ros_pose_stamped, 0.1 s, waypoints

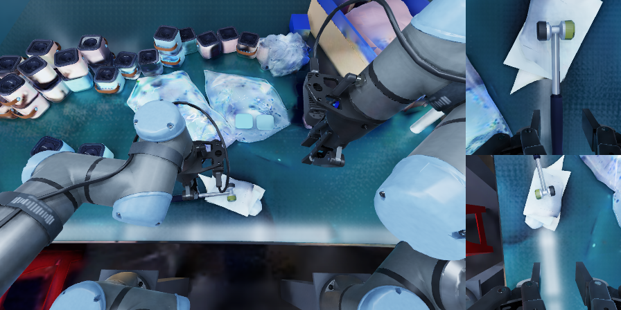R 309 -149 307, 0 26 -97, 100 -9 -2, 36. L 296 115 129, 0 -5 -100, -99 -11 0, 43. Camera 80 5 747, 44 1 -90, 1 -100 0
right_pose: {position: {x: 0.3089, y: -0.1487, z: 0.3074}, orientation: {x: -0.732, y: -0.669, z: -0.088, w: 0.095}}
right_gripper: {position: 0.0362}
left_pose: {position: {x: 0.2965, y: 0.1149, z: 0.1293}, orientation: {x: 0.745, y: -0.666, z: 0.016, w: 0.016}}
left_gripper: {position: 0.0433}

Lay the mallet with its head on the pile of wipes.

right_pose: {position: {x: 0.3087, y: -0.1485, z: 0.3075}, orientation: {x: -0.732, y: -0.669, z: -0.090, w: 0.094}}
right_gripper: {position: 0.0365}
left_pose: {position: {x: 0.2971, y: 0.1589, z: 0.1933}, orientation: {x: 0.745, y: -0.667, z: 0.017, w: 0.017}}
left_gripper: {position: 0.0441}
